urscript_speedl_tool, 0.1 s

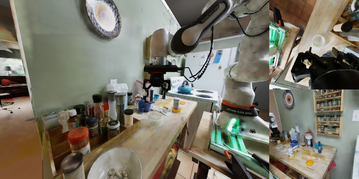R 124 140 479, 1 100 0, -96 0 27, 88. Camera 316, 0 19 98, 100 -1 0

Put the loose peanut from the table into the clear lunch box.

halt
